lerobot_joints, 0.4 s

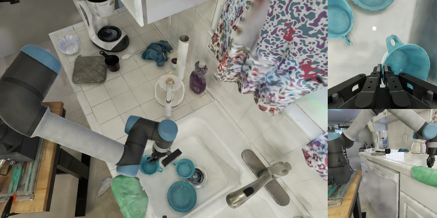R joints -198 -40 78 -120 -100 38, 694 -129 -53, -18 -12 -98, -80 -56 22, 4. Camera 703 -387 948, 4 46 -88, 100 -8 1
{"j1.pos": -197.9, "j2.pos": -39.9, "j3.pos": 78.3, "j4.pos": -120.4, "j5.pos": -100.0, "j6.pos": 37.6, "grip.pos": 5}

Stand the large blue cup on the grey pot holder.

{"j1.pos": -197.0, "j2.pos": -49.9, "j3.pos": 77.6, "j4.pos": -110.4, "j5.pos": -100.7, "j6.pos": 33.0, "grip.pos": 0}
